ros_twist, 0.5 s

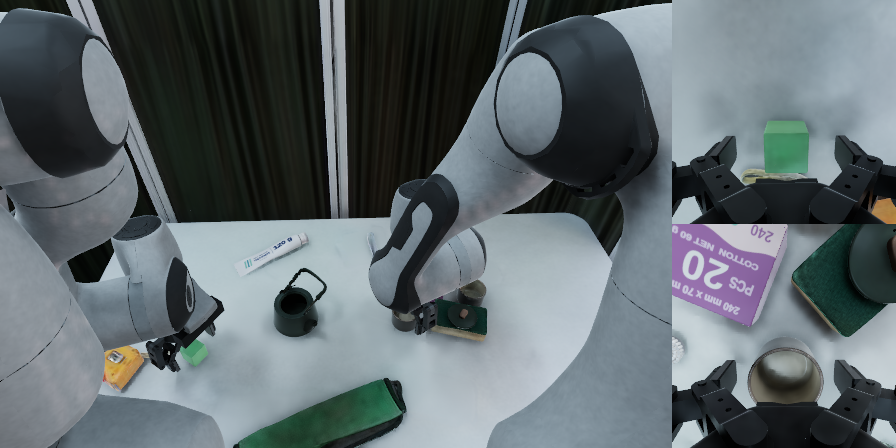R 391 -110 24, -1 0 -100, -84 -54 1, 85. L 309 312 27, 0 0 -100, -84 54 0, 85. Camera -152 0 781, 73 4 -68, 2 -100 -3

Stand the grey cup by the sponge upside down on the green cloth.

right_twist: {linear: {x: 0.000, y: -0.001, z: 0.000}, angular: {x: 0.00, y: 0.01, z: 0.00}}
right_gripper: {position: 0.045}
left_twist: {linear: {x: -0.001, y: 0.000, z: 0.000}, angular: {x: 0.00, y: 0.00, z: 0.00}}
left_gripper: {position: 0.085}
